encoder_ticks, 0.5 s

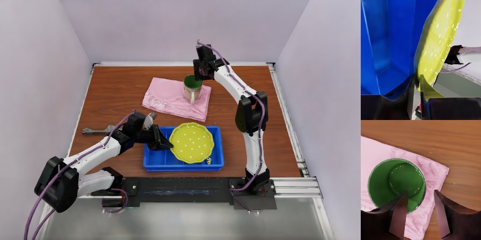R joints 24 125 117 -39 11 11, 522 -97 149, 67 10 -74, 15 -99 1, 40. L joints -32 62 28 -9 35 -62, 156 59 117, 19 -81 -56, 14 -54 83, 8. Camera -202 13 947, 51 0 -86, 0 -100 0
2326,3472,3376,1601,2173,2178,40,1680,2750,2365,1940,2452,1345,8

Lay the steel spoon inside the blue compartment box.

2304,3551,3427,1568,2142,2170,40,1664,2759,2320,2005,2439,1331,0
